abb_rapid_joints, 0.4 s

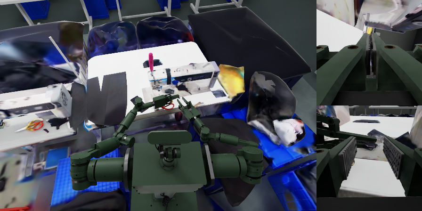R joints 131 -61 9 98 -38 -47 -87, 590 -159 76, 91 37 -19, 38 -92 0, 38. L joints -128 -117 100 -41 -72 41 -10, 638 -136 61, 38 -92 -11, 20 -3 98, 1. Camera -188 42 1182, 55 -1 -83, -3 -100 -1
T_ROB_R: MoveAbsJ [131.2,-61.4,8.6,98.3,-38.3,-46.6,-87.3], vmax, fine, tool0;
T_ROB_R: g_MoveTo 38.4;
T_ROB_L: MoveAbsJ [-128.4,-116.7,100.3,-41.3,-72.4,40.6,-10.4], vmax, fine, tool0;
T_ROB_L: g_MoveTo 1.4;

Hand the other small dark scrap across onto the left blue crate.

T_ROB_R: g_MoveTo 40.3;
T_ROB_L: MoveAbsJ [-118.7,-111.6,103.8,-60.6,-65.9,46.2,-22.3], vmax, fine, tool0;
T_ROB_L: g_MoveTo 0.0;
